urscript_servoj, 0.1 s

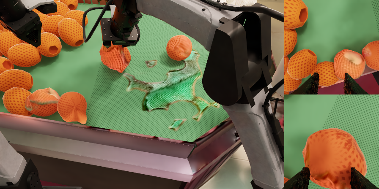R joints 42 131 131 -58 1 27, 420 103 162, 38 33 -86, 29 -93 -23, 49. L joints 6 105 112 -87 0 43, 362 315 224, 17 2 -99, -59 -80 -12, 32. Camera -84 -8 559, 61 4 -79, 3 -100 -3
servoj([0.7337, 2.2948, 2.2778, -1.0138, 0.0120, 0.4740]) # right
rq_move(123) # right
servoj([0.1039, 1.8287, 1.9525, -1.5210, 0.0013, 0.7422]) # left
rq_move(167) # left

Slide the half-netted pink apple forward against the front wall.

servoj([0.8499, 2.3166, 2.2651, -1.1718, 0.2202, 0.4729]) # right
rq_move(125) # right
rq_move(169) # left
